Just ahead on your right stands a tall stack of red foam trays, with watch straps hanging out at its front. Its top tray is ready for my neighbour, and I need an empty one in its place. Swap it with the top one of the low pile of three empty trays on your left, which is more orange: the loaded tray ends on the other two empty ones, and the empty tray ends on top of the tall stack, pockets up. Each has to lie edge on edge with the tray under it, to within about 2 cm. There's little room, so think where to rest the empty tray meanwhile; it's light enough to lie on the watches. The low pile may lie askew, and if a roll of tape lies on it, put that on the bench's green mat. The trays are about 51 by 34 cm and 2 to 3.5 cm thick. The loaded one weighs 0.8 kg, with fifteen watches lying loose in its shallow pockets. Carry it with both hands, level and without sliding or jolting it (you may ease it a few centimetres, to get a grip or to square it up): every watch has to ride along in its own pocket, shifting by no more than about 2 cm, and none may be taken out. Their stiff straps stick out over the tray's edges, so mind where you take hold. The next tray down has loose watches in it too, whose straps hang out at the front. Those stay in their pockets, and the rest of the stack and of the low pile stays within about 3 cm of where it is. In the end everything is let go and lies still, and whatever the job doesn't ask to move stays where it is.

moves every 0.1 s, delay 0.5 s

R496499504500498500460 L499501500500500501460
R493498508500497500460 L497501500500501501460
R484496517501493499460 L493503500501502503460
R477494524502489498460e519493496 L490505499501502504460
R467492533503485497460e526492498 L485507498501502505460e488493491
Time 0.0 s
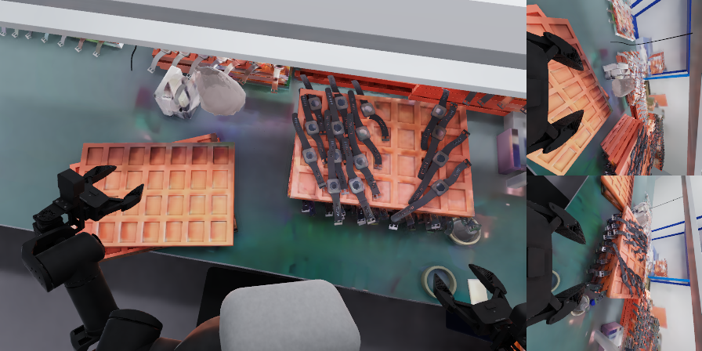C573 R617724256480557579597502523093e567705153 L408725318543557569585499447092e414714204

R460493536502483496460 L483507498501503506460e485492490
R449491542505481496469 L478510497501504508469
R444489545507480495483 L477510498502505509484
R437490545508479494500 L473512498502505510500
R432490545509479493500e525503526 L471513498502505511500
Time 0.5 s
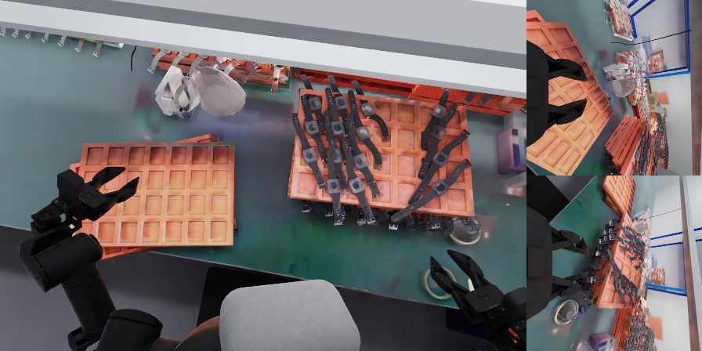C573 R610722264471556578594500535039e573705155 L405726318543558569583504445038e413713204

R425492541511480491500 L469514497502506511500
R421493537512480490500 L468514497502507512500
R415495529512482489500 L465514497502507513500
R415496524513484486500 L465515497501508513500
R411497517514484486500 L464516497501508513500
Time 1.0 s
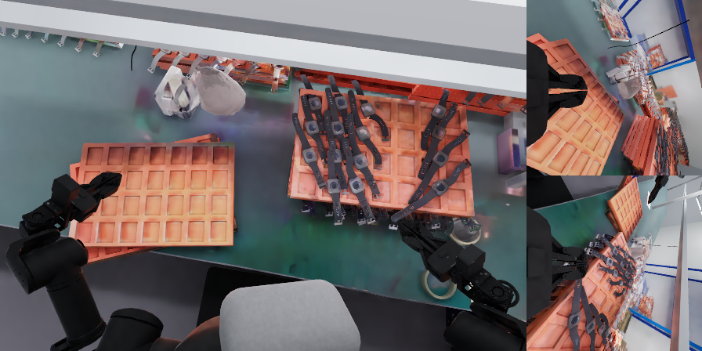C573 R583718285451552570576486563000e584706163 L395730317540562568576519437000e406710200

R412498514514485485500 L464515497502509513500
R415499511512486486500 L464515497501509513500
R418498510512487487500 L464515497501508513500
R425504510512488487500 L466514497501509512500
R428509509511489488500 L467515496500509511500
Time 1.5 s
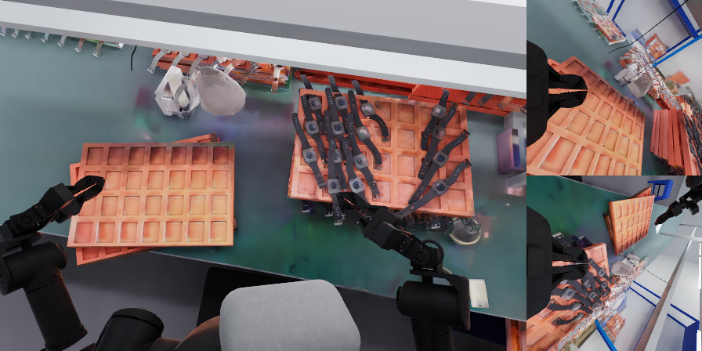C573 R543715301443549566549456575000e592707178 L379737316535568565559538428000e398704199

R438520508509491490500e473510529 L469514497500508511500
R445528506508491491500 L471514498500508510500
R458540505505493492500 L474512498500508509500
R466544505505495494500 L476510499500507508500
R478546503503497496500 L479509499500506507500
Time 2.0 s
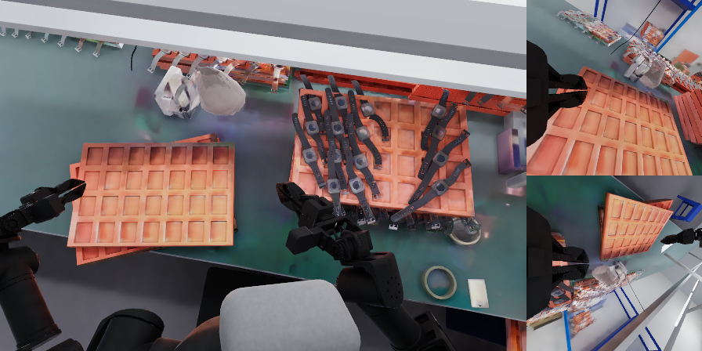C573 R504716308442548566519429568000e589711199 L362743315530573562535552422000e388696204

R486547500501498497500 L481508499500505507500
R494541500 L485507499499504505500
R497537498 L489505499499504504500
R499526498 L492503499500503503500
R500518498 L495503499
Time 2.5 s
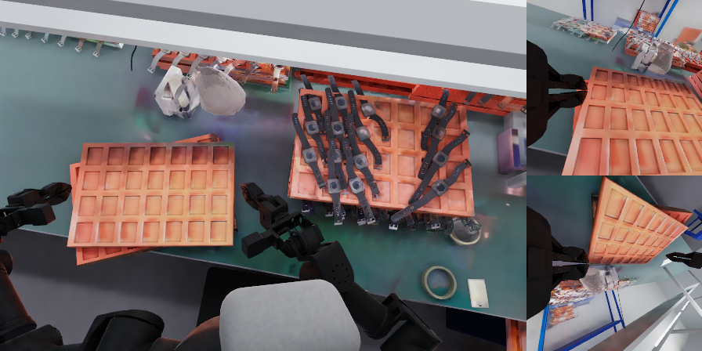C573 R481733311440547565501419559000e579715208 L349749314525577558513557419000e380687212

R499508499 L498502500
R499504499
R498500499
R498500499
hold
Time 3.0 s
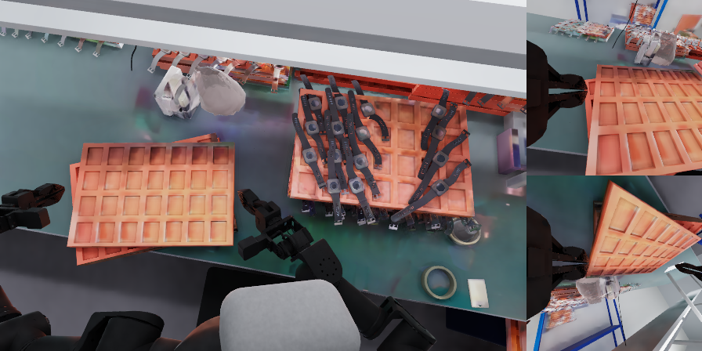C573 R479750311441548565499419558000e578715207 L343751313523579556503557418000e377681219

hold
hold
hold
R499505500 L500505500
R498510500 L501510501500501501500
R496518499 L503518501
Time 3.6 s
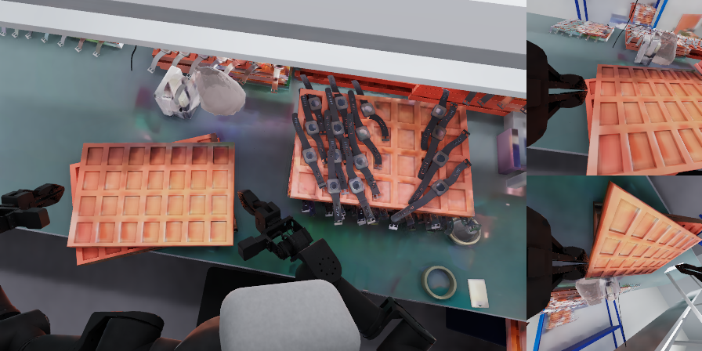C573 R479751311441548565499419558000e577716207 L343752313523579556503557418000e376681220

R494524499 L504524502
R494526498 L505525502
R494523498 L506522502
R491513498499499500500 L508513502
R489505497 L509507501
R488497497500498501500 L510502500500501499500
R485495493500497502500 L511501499
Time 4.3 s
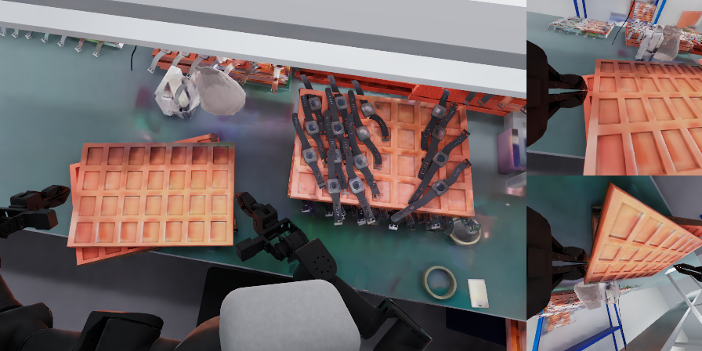C573 R477760311440547565499419558000e575716207 L344761314523579556502557418000e377681224

R486488493500497502500 L511494500
R487480493500497502500e504498504 L510487500501503499500
R487466493501497502500e506498504 L510474501501503499500
R486456494501497502500 L509464501501503499500
R486447494502497503500 L508455502502503499500
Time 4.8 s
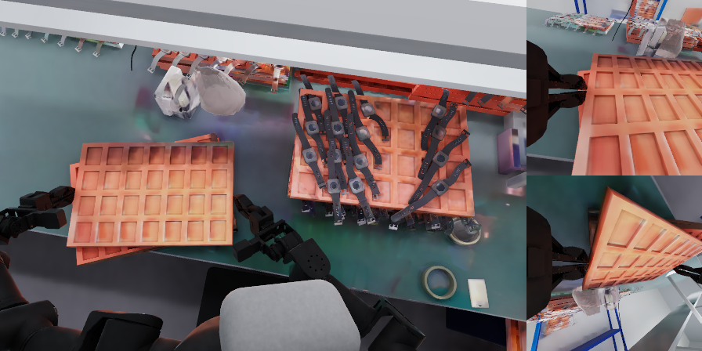C573 R474764311441548564498419559000e573717208 L345764315522580556502557418000e378683224

R487442494502497503500 L508450502
R488438495502497503500 L508447502
R488437496502497502500 L508445503
R491440496501497502500 L511448503
R494442496501498502500 L513450503
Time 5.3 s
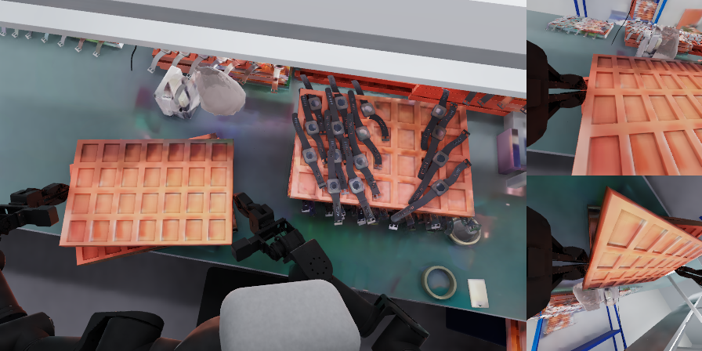C573 R475754310441550564498420560000e575716209 L345753314522581555502556417000e377683218

R506452496502499501500 L526458505502503500500
R515459496502500501500 L536466506502503500500
R530475497501502499500 L551479507502505499500
R538483497501503498500 L560487508502505498500
R547492497500504498500 L569495507501506498500
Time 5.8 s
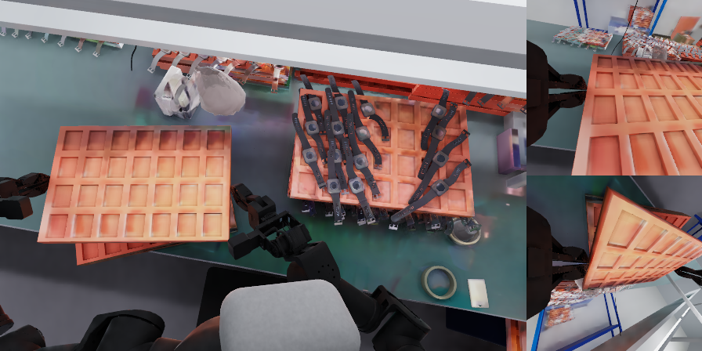C573 R476728310442550564498420560000e576715213 L346728315523580555503556417000e376680211

R550495497501504498500 L574499507500506499500
R553496498501504497500 L577499508500507498500
R552496498500504497500 L577499507500507498500
R547495498500504497500 L572499506501506498500
R543496498501504498500 L569499505501506498500
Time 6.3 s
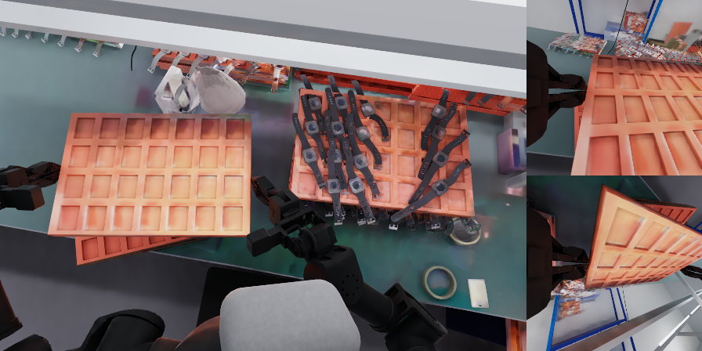C573 R494716312448551568499420559000e584712212 L364716318524579556502557418000e379684206

R533496497501502499500e516489481 L559499503500506498500
R525496496500501498500 L551499502500506498500
R510496496 L536498500500505499500
R500496496 L526499498500504499500
R493496495501497501500 L518499498500504499500
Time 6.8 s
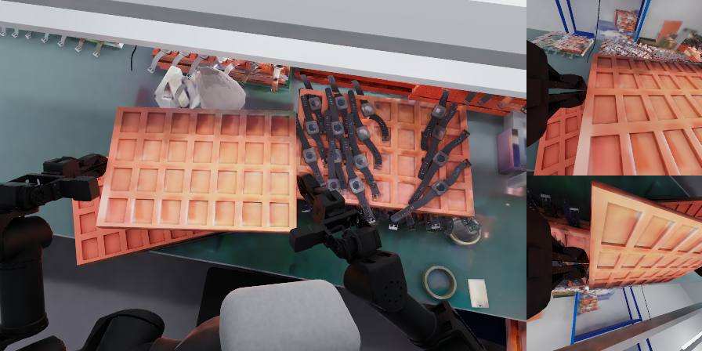C573 R524715314460554574501420559000e600704203 L395716323527579554500557418000e382690206

R490496495501497501500 L515499497500504499500
R488496495500497501500 L513499497500503499500
R488496495500497501500 L513499497500503498500
R487496496501497502500 L513499497500503498500
R487496496501497502500 L513499497500504498500
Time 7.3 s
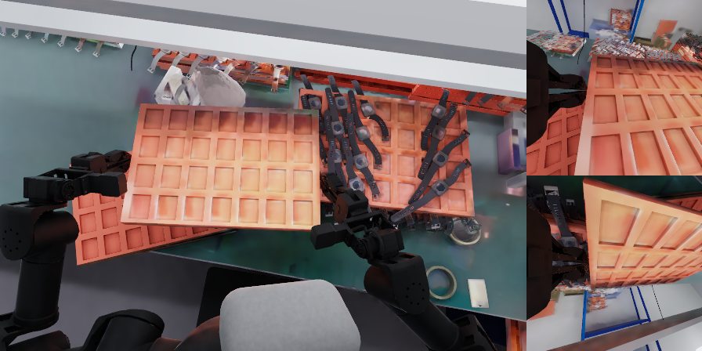C573 R537715314466555576502420559000e606700198 L408716326529579554498556417000e383691209

R487496495500497501500 L513499496500504499500
R488496495500497501500 L513499496500503499500
R487496496501497502500 L513499496500503499500
R487496496501497502500 L513499496500503498500
R487496495500496502500 L513500496500504498500
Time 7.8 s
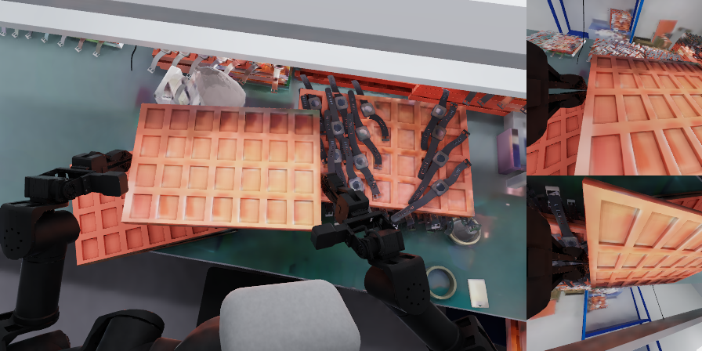C573 R537715314466555576502419559000e606700197 L408716326529579554498556417000e383691209

R487496495500496502500 L513500496500504498500
R487496495500496501500 L513500496500503498500
R487497495500497501500 L513499496500503499500
R487497495501497501500 L513499496500503499500
R487497495501497501500 L513499496500504499500
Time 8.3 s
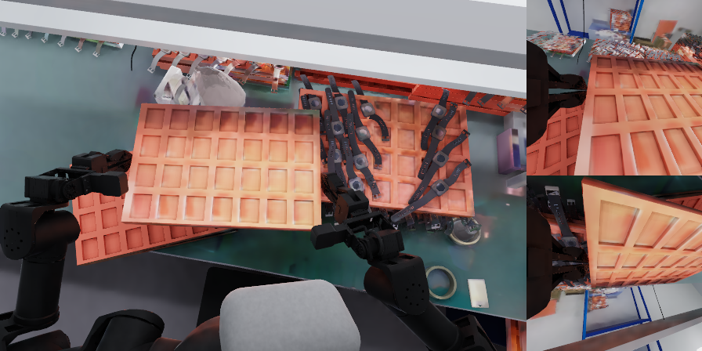C573 R537715314466555576502419559000e606700197 L408716326529579554498557418000e383691209

R487497495500496501500 L513500496500504499500
R492496495500496502500 L517500497500504498500
R496496495500497502500 L522500498500504498500
R509497497 L535500499500504498500
R518496498501498500500 L544499501500505498500
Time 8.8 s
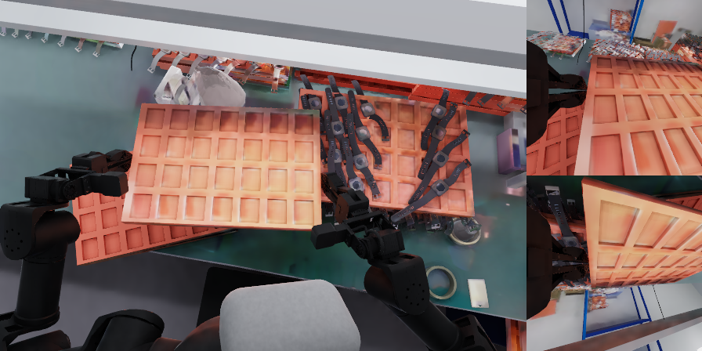C573 R538715315466555576502419559000e606700197 L408716326529579554498557418000e383691209

R532497500501500499500 L558499502500506498500
R537497500 L564499503500506498500
R549497501500500500500 L575499503500507498500
R555497501500501499500 L581500503499507498500
R562498503500502499500e510481481 L589500503499508498500
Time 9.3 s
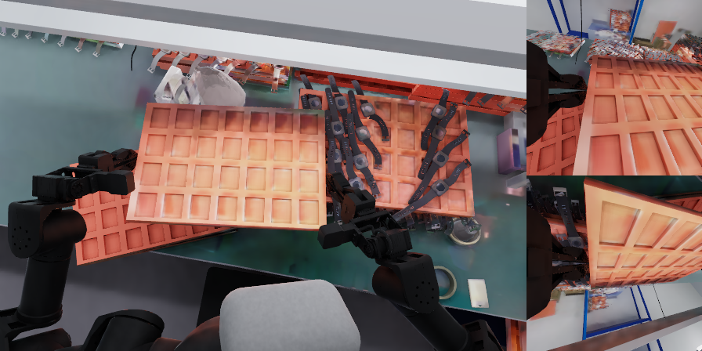C573 R543715315466555576502419559000e610697195 L413716327529579554498557418000e383691211

R564498504500502499500e506485485 L591500505500508497500
R568498504500502499500 L595499504500509497500
R568497505501501499500 L596500504499508497500
R568497506501502499500 L595500504499508497500
R566496506500502499500 L593501504499507497500
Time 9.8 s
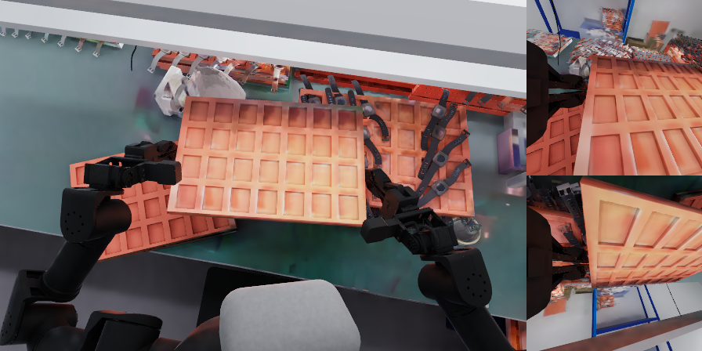C573 R571715318470555578503419559000e619684186 L442716333532579553497557418000e386692227

R560495506501501499500 L587500503499507497500
R556494507501501499500e507490516 L583500502499507498500
R546497506500500500500 L572499501499506498500
R540495506501500500500 L565499499499506498500
R528497506 L553501498499505498500
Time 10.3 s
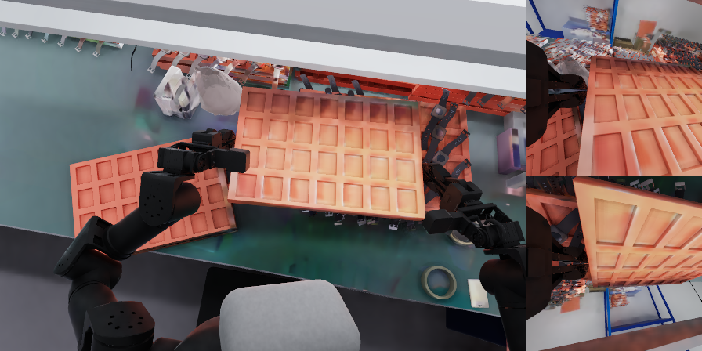C573 R610715321477557579505420559000e623677184 L481716341537577552494558418000e405697252

R520500506501499500500 L545503497499504498500
R507502505 L532505495499504499500
R498503504 L523506493500504499500
R490505503502497501500 L516506493500503499500
R489504503502497501500 L513506491499503499500e501499501
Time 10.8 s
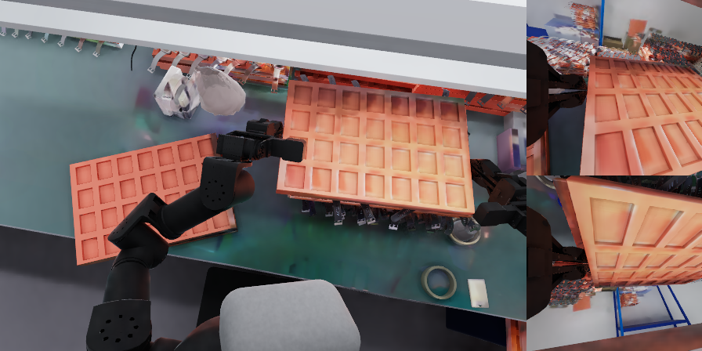C573 R641715324483557580507420559000e626671192 L513717347541577549491557419000e429699265

R491502502501498501500 L509504493e498497503
R494500501500499501500 L504501496500501500500
R498499502 L500499498
R503498503500500500500 L497498499
R506502514 L496502497
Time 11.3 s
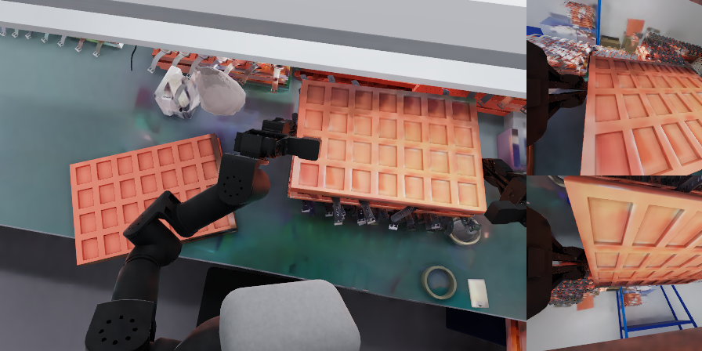C573 R648718325485557581507419558000e626672197 L521720348542576549490557419000e436699266

R508507525 L495507495
R505515525 L497518493499499500500
R504518521 L499525494
R503521511 L500528496
R501520505501500500500 L500528496
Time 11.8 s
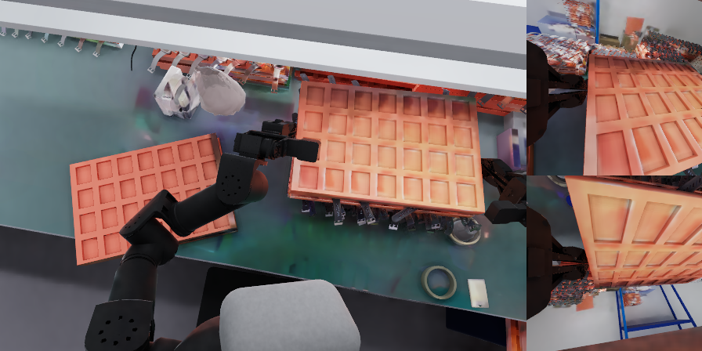C573 R649719326485557581507419559000e625673199 L520721348542577548489557419000e435698266

R501514501 L500518498
R501507501 L500510498
L501503499
L501501499
hold
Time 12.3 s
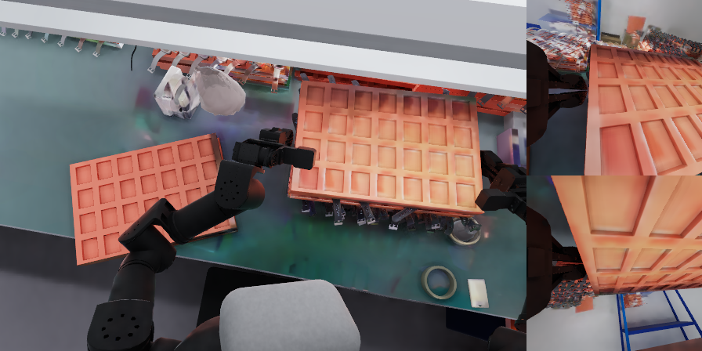C573 R650728335484557581507419558000e621677213 L519730346542577549490557419000e433702263

hold
R498500501494499501500 L503501499
R497500501488499502500 L504501499
R494495505488499502500 L508499497
R490494507488499502500 L511498495500501499500
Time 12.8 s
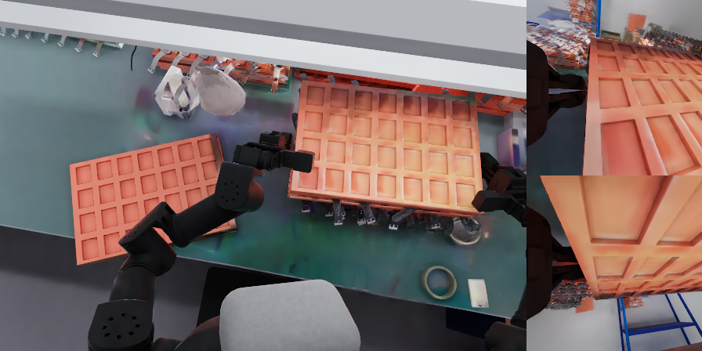C573 R651731335485557581507419558000e620678215 L519734346542577548490557418000e433703261

R485495509494497502500 L515498492500503499500
R480495510500495502500 L518497489500505498500
R478496510502495502500 L521496488500505498500
R476496511503494502500 L523496486500506498500
R476494511503494502500 L522493487500506498500e502496505
R476491512504495502500 L522490488501505497500e502495506
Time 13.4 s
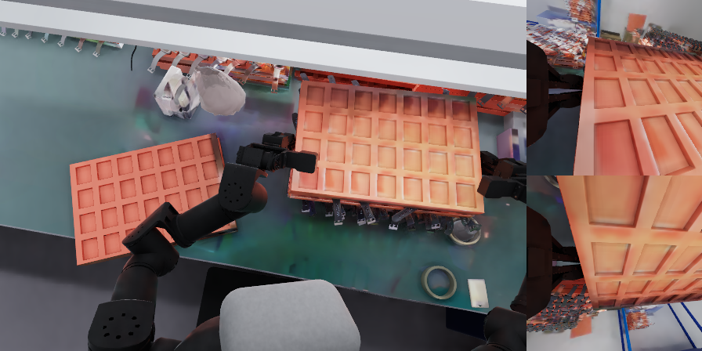C573 R650732335483573567508434574000e619675222 L521734345542577548491557418000e434703261

R476486511504495502500 L521485488501505497500
R476481511504494502500 L521480488501506498500
R477476511503494502500 L521473488501506498500
R477474510503495502500 L521469489502506497500
R477472511504495502500 L521468490502506497500
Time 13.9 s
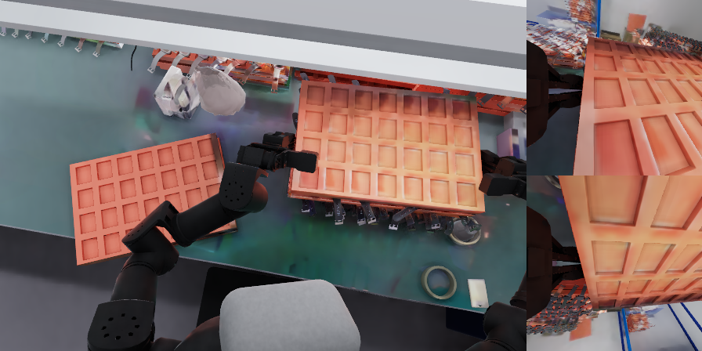C573 R650732335483573566508434575000e619674224 L521734345542577549491557418000e434703262

R476475509504494502500 L520470490502505497500
R477480510504494502500 L520474490502505497500
R478485509503494501500 L520479489502506498500
R477489509503494502500 L520484488502506498500
R477490510503495502500 L520486489502505497500
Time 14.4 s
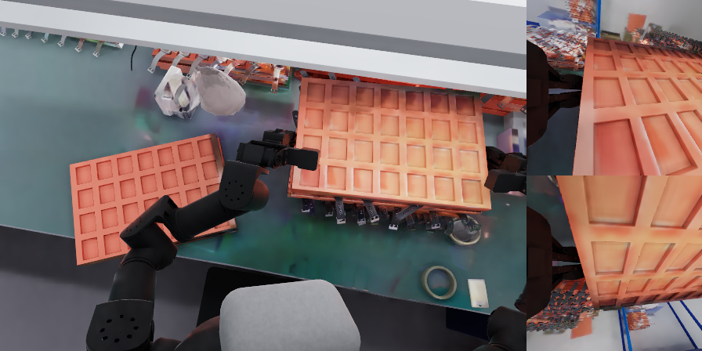C573 R650724335483573566509434575000e620673222 L521728345541578548490556418000e434700265

R477492510503495502500 L520488489501505497500
R477493509503494502500 L520489489501505497500
R477493509503494502500 L520489488501505497500
R477493509503494502500 L520489488501505498500
R477494509503495502500 L520489488501505498500e503497504
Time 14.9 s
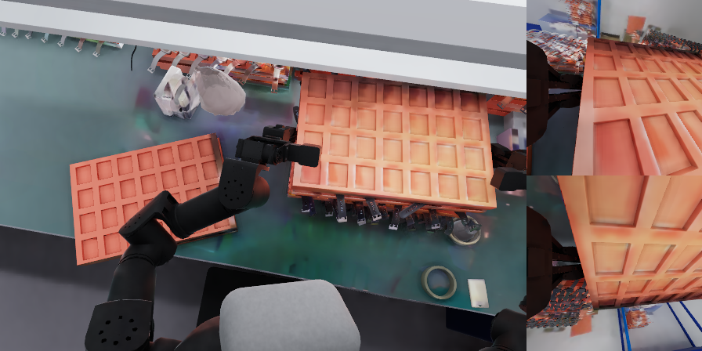C573 R650721335483573567508434574000e621672221 L521724345541577548490557418000e434698267

R477494509503495502500 L520489489501506497500
R477493509503494502500 L520488489502506497500
R477492510503494502500 L520488489502506498500
R477493509503494502500 L520488489502505498500
R476495509503494502500 L519489489501505498500
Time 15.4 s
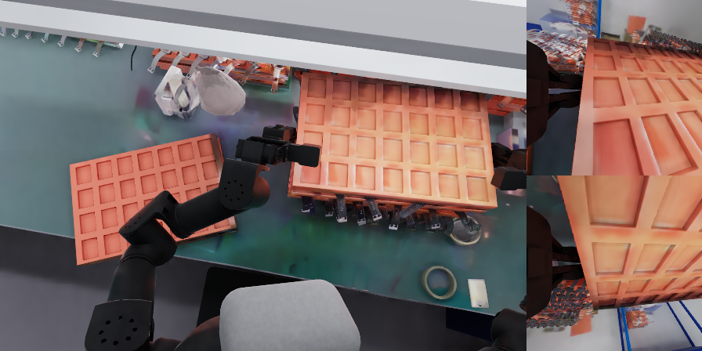C573 R650720335483573567508434574000e621672221 L521724345541577548491556418000e434698267

R476495509503495502500 L519489489501505497500
R476495509503495502500 L520489489501505497500
R476494509503494502500 L520489489501505497500
R477492510504494502500 L520489489501506497500
R472493509503494502500 L515489488501505497500
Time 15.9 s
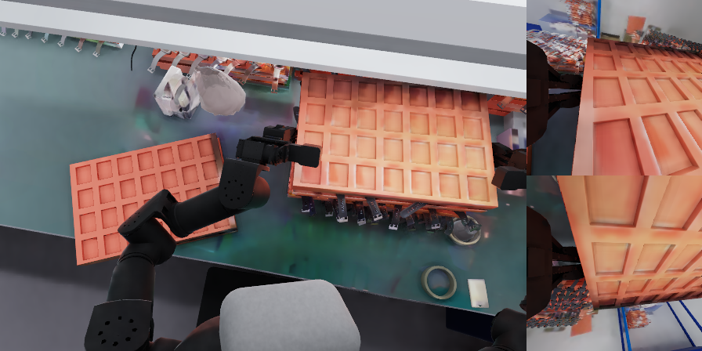C573 R650720335483573567508434574000e621672221 L521724345541577548490556418000e434697267

R466494509503494502500 L509490487501505498500
R453494508503493502500 L497490483501504498500
R443494507503492503500 L487490482501503497500
R428494506503490503500 L473491480501502497500
R420495504502490503500 L464491477501502498500
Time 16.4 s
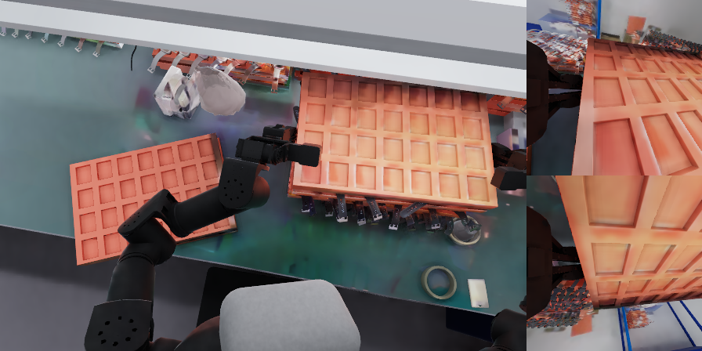C573 R650720335483573567509434574000e621673220 L521723345541577548491556418000e432698267

R407496502502489503500 L451492475501501498500
R399496500502488503500 L444492474501501497500
R388496500502487503500 L434492474501500498500
R382496499502487503500e479532502 L429491473502499498500
R375497497501487504500e473536510 L422491472502499498500
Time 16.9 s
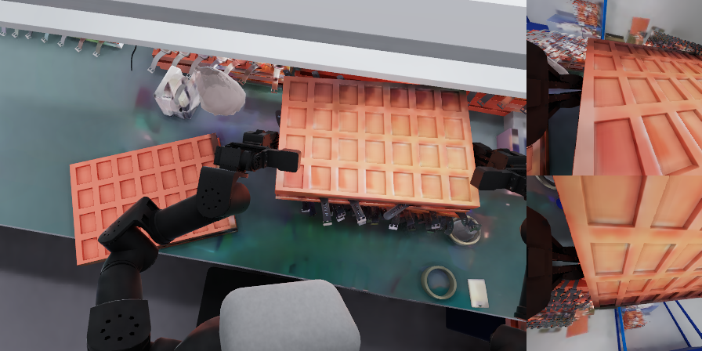C573 R635721336482573566507434575000e621677213 L505724341540577550493556418000e420698261

R371495495501487505500 L426492471501500499500
R408493495502488504500 L456490479
R404493494502487504500 L456491479502502499500e490495442
R428495495501491503500 L478491480502504497500e498502456
R401493492501487504500 L452495481501499498500
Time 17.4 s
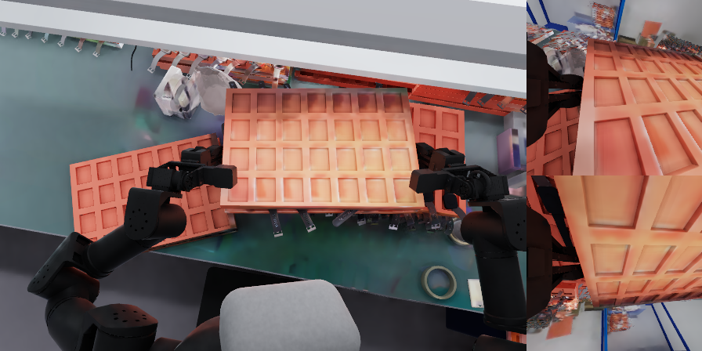C573 R596721335476573564501434575000e617687209 L466724331537577552501556417000e391694238

R386493493501488503500 L439493475501502497500
R360492490501484504500 L414496476501497498500
R365491488501485504500e440523536 L418493478502497498500
R371491488501486504500e437517534 L423492480502498498500
R378497488500487504500 L430495483502499498500
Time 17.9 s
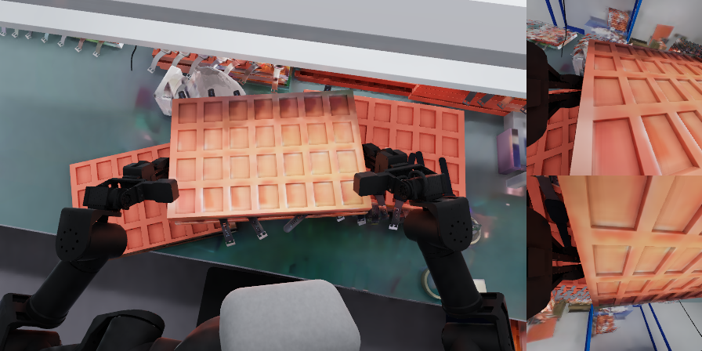C573 R562722335473573562496434575000e603698217 L432722321534576555504557418000e381687207

R384501487500487503500 L435499485502499498500
R394509486500488503500 L444508488502500498500
R401515485499489503500 L450514491502500498500
R413523484498490502500e464495516 L462521495502501497500
R421526485499490503500e470493514 L468524499503502498500
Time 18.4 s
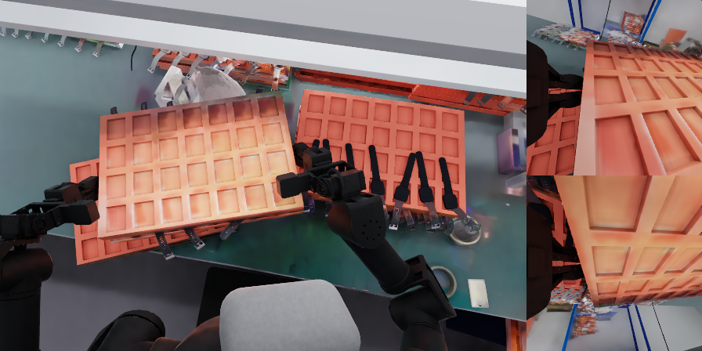C573 R514721335465572560489433574000e582705231 L386724310527577557512556418000e384685189

R435531484499490502500 L482529503503503498500
R442533482498491503500 L489533504502503498500
R455531482498492503500 L502532507501504498500
R463527483499492502500 L511530510502504498500
R467522485499493504500 L515525511503505498500e502510520
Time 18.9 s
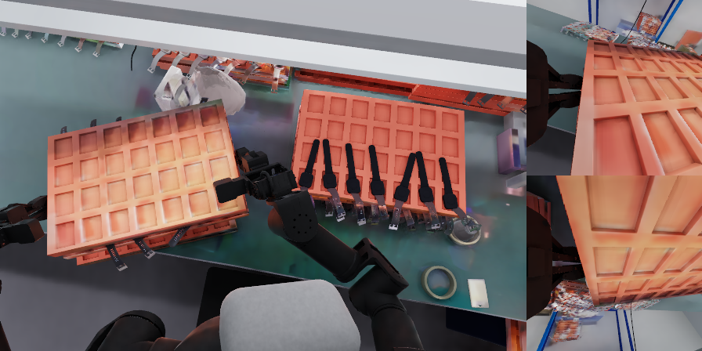C573 R477732335460572556483434573000e560705240 L351735300523578559519555419000e381682191

R467518483499493504500 L516522510502505498500
R467511483499493504500 L516513513503504498500
R467505483499493504500 L516508512503504498500
R466499484500493504500 L516503512504505498500
R466495484500492504500 L516500511504505499500
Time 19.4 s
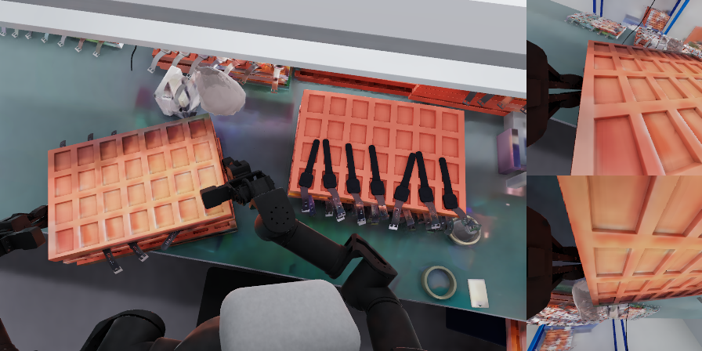C573 R467752335459574554481436574000e556703243 L342755297522579558521554418000e378682201

R467494483500493504500 L516499509503505499500
R468494482500493505500 L517499507502505498500
R474494485499494504500 L514498506502504498500
R480494488499496503500 L510497506502503499500
R489496493499498502500 L505498504501501500500
